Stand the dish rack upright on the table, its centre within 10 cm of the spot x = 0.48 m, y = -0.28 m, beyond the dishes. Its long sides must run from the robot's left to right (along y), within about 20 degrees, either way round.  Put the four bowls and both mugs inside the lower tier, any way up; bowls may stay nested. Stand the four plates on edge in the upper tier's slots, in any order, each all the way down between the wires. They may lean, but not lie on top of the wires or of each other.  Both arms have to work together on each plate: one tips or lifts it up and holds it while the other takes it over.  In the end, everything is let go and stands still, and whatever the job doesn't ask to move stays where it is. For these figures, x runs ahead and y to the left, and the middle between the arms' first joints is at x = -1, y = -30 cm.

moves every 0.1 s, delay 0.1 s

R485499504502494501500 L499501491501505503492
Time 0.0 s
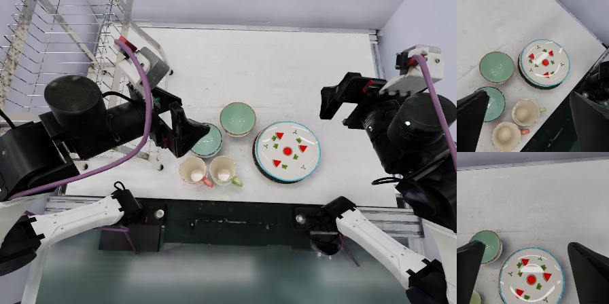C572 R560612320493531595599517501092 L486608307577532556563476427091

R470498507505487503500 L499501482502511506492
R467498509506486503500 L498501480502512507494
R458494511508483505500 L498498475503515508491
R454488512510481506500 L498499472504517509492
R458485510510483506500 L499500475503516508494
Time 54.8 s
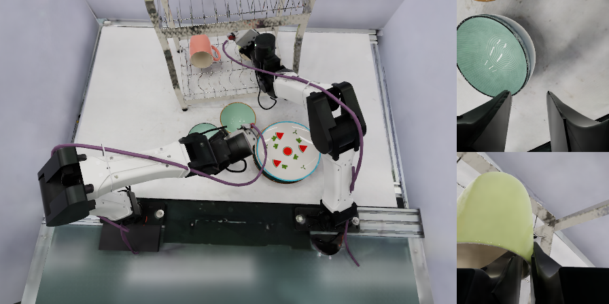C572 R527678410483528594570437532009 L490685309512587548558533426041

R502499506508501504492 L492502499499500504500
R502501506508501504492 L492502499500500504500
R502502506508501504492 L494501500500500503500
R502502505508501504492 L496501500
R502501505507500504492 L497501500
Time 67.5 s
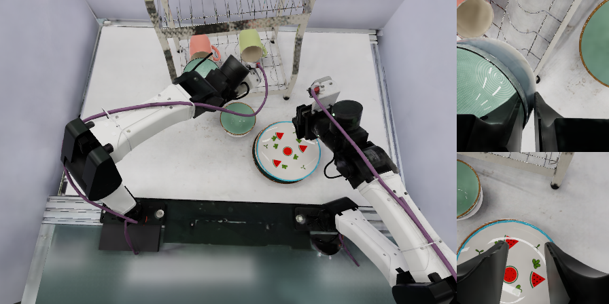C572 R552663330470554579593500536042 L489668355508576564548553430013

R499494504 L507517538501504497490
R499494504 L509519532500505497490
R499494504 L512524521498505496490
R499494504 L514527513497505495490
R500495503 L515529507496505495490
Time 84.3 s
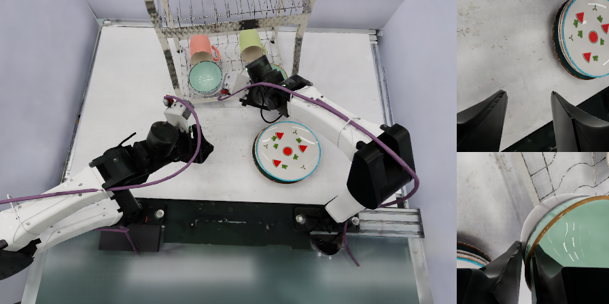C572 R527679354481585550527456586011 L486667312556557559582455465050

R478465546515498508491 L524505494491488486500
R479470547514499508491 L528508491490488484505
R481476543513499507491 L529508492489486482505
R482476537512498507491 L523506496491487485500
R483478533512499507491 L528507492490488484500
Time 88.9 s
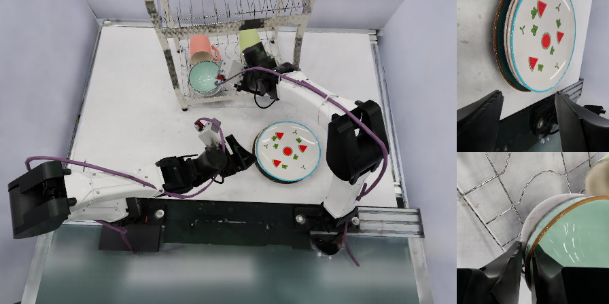C572 R523685370476582551527455585010 L516679305564553556562422504060

R497502498
R497502498
R498502498499499501527
R498501499499500501527
R503489491499500501525
R509475483
R516466473497502500500
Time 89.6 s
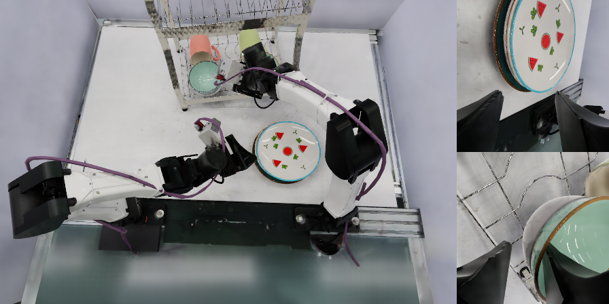C572 R522686371475582551527455585036 L516679305564553556562422504060

R522456465496504500500
R530460460493511502500
R536469460491518503500
R541482462489523504494
R544493462486526503494
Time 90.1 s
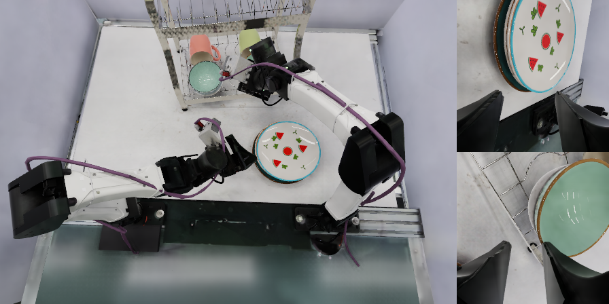C572 R527676362476584548535461585036 L516679305564553556562422504060

R545496462485527503492
R543494462486528503500
R542491462487528504494
R541490461488528504500
R541490461488527504494
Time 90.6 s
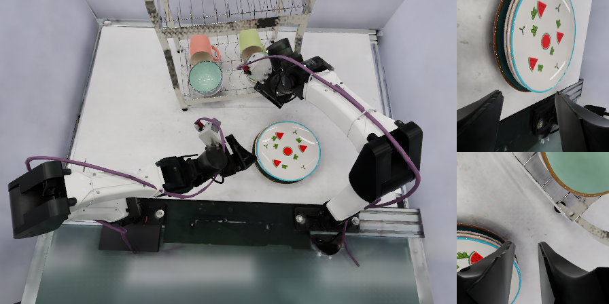C572 R540676352485591539561478576026 L516679305564553556562422504060

R540492460487527504500
R539493460486527504494
R539494459486527504500
R538494458486526504493
R537494457486526504495
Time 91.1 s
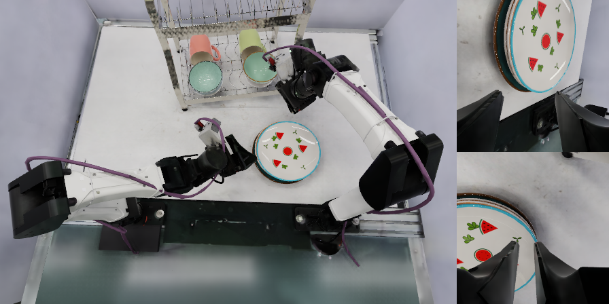C572 R552675342489595529583493555019 L516679305564553556562422504060

R536493457486526504493
R535494458486526504500
R535495457485525504495
R534495456485525503500
R534495456485525503500
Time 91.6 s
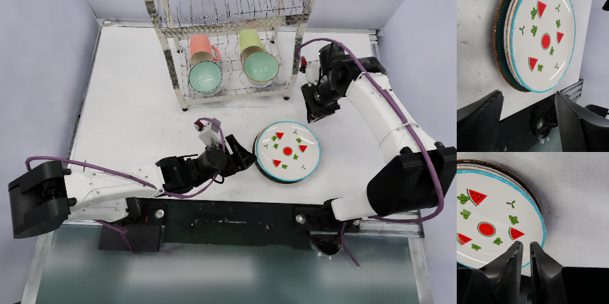C572 R565674333490598517596506527009 L516679305564553556562422504060

R532494455485524504500
R531498454484524504500
R529502453484523504500
R517512459487516503492
R506517467490509502492
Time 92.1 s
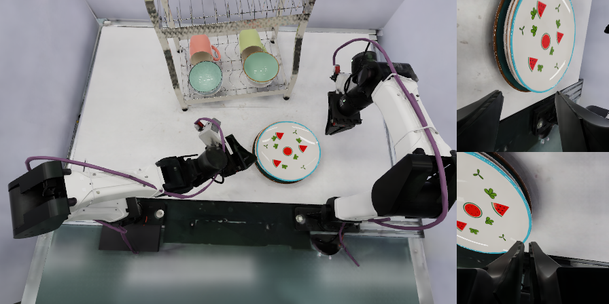C572 R577676323486599505599514495006 L516679305564553556562422504060

R497518475494503501500
R496511485
R496509490500499499500
R496508493
R495509492
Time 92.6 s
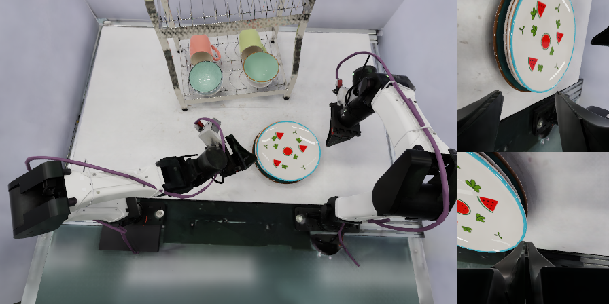C572 R577682317483599499598516488000 L516679305564553556562422504060

R495509491500498498500
R495508491500497498500
R496508491499497498500
R496508491499498498500
R497507491
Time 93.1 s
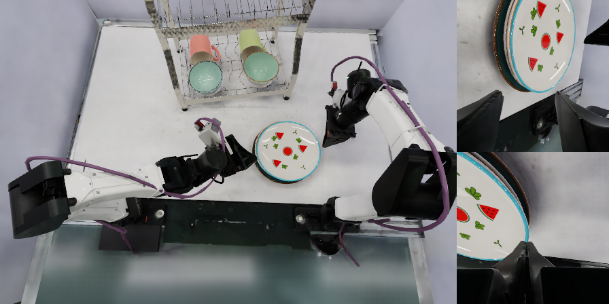C572 R576685318484599500598516490000 L516679305564553556562422504060

R498506490
R499503490
R499502489498499498500
R499502489498499498500
R499502488497499498500
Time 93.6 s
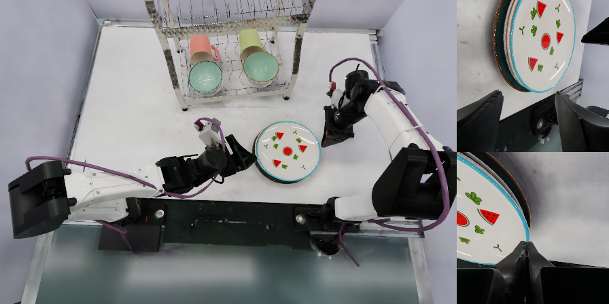C572 R575687318484599501598516491000 L516679305564553556562422504060

R499501488497499498500
R499501488497499498500
R499501488497499498500
R499501488497499498500
R499501488497499498500
R499501488497499498500
R500500489498499498500
R501498492
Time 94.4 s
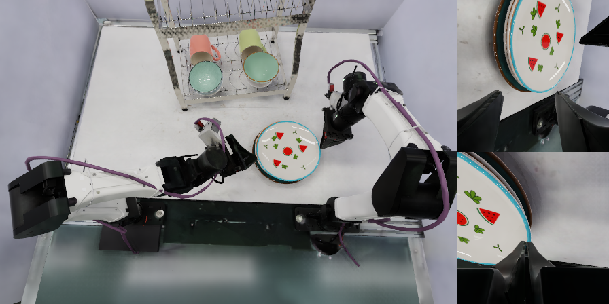C572 R575688317484599499598516492000 L516679305564553556562422504060

R502497495
R502496496
R502496496
R502496496
R502495497
R503495497
R502496497
R502497497
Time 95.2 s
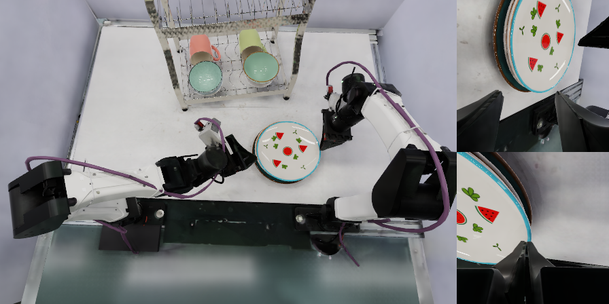C572 R575688316484599499598516492000 L516679305564553556562422504060

R502497497
R502497497
R502497497
R501497497
R501498498
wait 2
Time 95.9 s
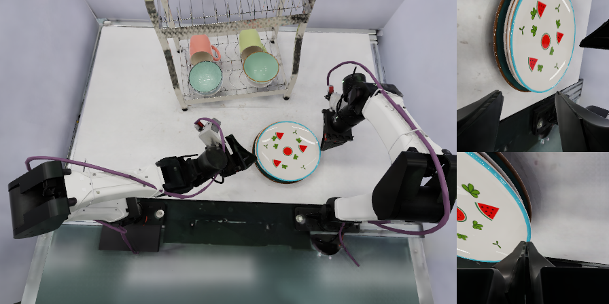C572 R575687315485599499599515492000 L516679305564553556562422504060

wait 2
R500503498
R500506496
R499507496
R499507497
R499507501
R499508502503499500500
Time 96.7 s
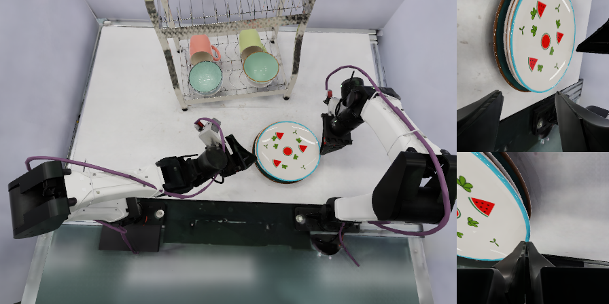C572 R574689312484599496598515491000 L516679305564553556562422504060

R499506504503499500500
R499503506503499500500
R499501507503499500500
R500501507503499500500
R500501507503500500500
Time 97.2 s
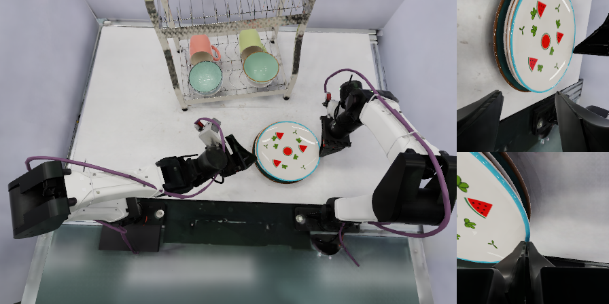C572 R574690311485599496598515492000 L516679305564553556562422504060

R500501507503500500500
R500501506503500500500
R500501506503500500500
R500501506503500500500
R500501506
R500501506
R500501505
R500500503
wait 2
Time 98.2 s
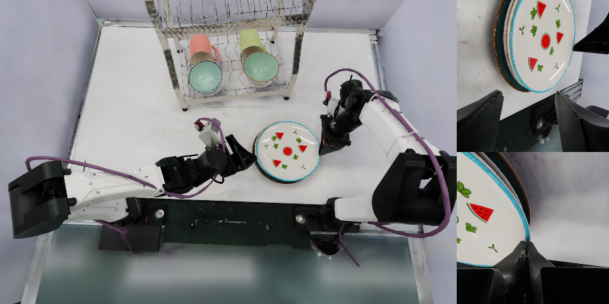C572 R574691313485599498599515492000 L516679305564553556562422504060

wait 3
R498500500500498500500
R496500499
R496500499
R497500500
R499503500
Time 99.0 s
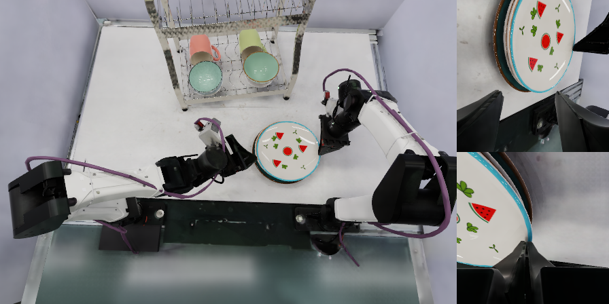C572 R574691313485599498599515494000 L516679305564553556562422504060

R499506500
R499509500
R499510501
R499510502
R499512501
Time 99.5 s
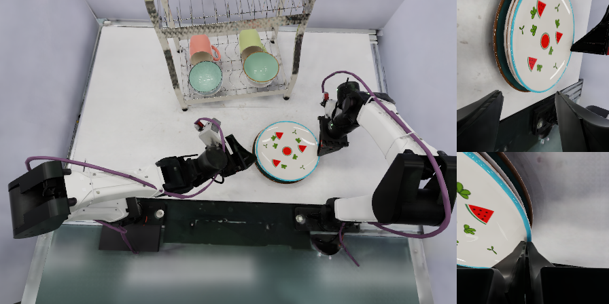C572 R573692312485599499599515494000 L516679305564553556562422504060

R498513501499498500500
R497514500499497500500
R494515499498495500500
R491516497498494500500
R490517496497493499500
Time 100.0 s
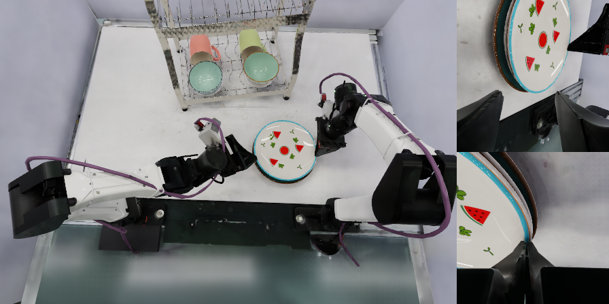C572 R572694313485599500599515496000 L516679305564553556562421504060

R489518496497492500500
R489517495497494501500
R487518495496494502500
R485519494496494503500
R484520494496493504500
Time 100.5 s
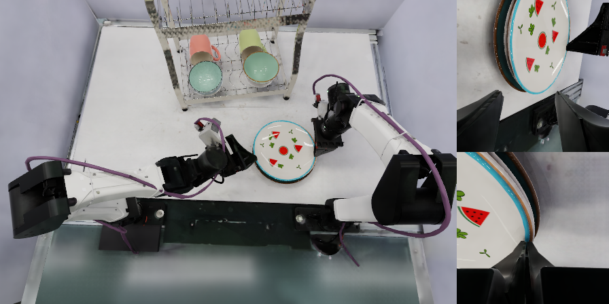C572 R571694313490599500599510501000 L516679305564553556562421504060

R481521493496493505500
R479522494496493506500
R479522494496493506500
R481521495496495507500
R483520496496497508500
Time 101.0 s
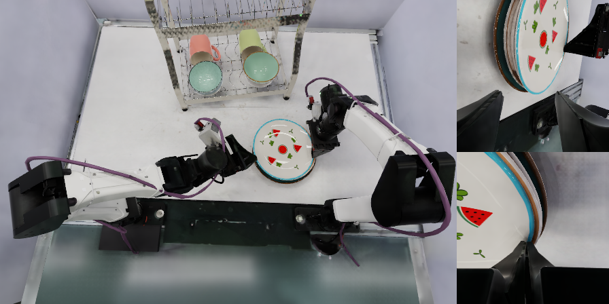C572 R570695312493600499599507508000 L516679305564553556562421504060

R484520496495498508500
R484519496495498508500
R484519496495498508500
R484519496496498508500
R484519496496498508500
R484519496495498508500
R484519496495498508500
R484519496495498508500
R484519496496498508500 L507506503501501499500
R484519496496498508500 L514510507502501498500
R484519496495498508500 L521515511502501497500
R484519496496498508500 L524515513503501496500
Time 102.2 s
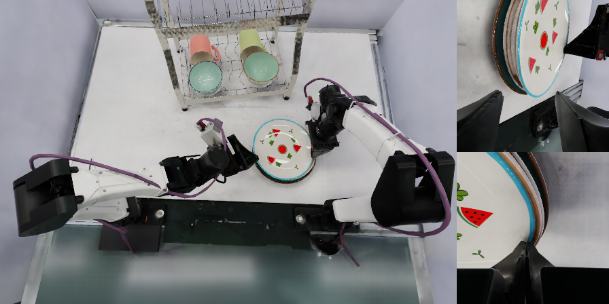C572 R569695312493600499599507508000 L518682306564553556562422504060

R484519496495498508500 L525509516503501495495
R484519496495498508500 L525504519503501495495
R484519496496498508500 L522503520503501495485
R484519496496498508500 L519505519503501496489
R484519496496498508500 L515510516502502498480
